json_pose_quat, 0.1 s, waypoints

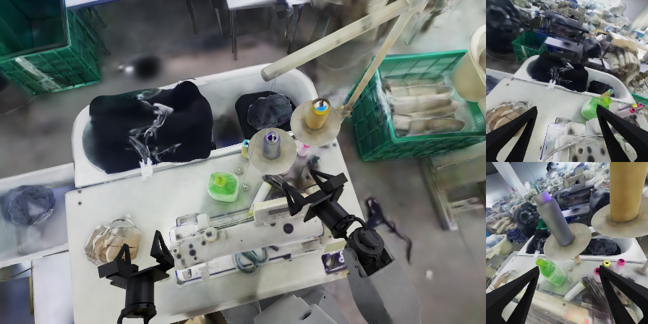R 364 -237 337, 93 2 -36, -10 -95 -31, 89. L 451 165 344, 84 -33 -43, -24 -94 24, 89. Camera 329 -40 1041, 21 -14 -97, -55 -83 0
{"right": {"position": [0.364, -0.237, 0.337], "rotation": [0.102, -0.814, 0.131, -0.557], "gripper": 0.089}, "left": {"position": [0.451, 0.165, 0.344], "rotation": [0.169, 0.844, -0.040, 0.508], "gripper": 0.089}}

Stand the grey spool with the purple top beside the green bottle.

{"right": {"position": [0.364, -0.234, 0.334]}, "left": {"position": [0.453, 0.119, 0.373], "rotation": [0.197, 0.843, -0.137, 0.482]}}
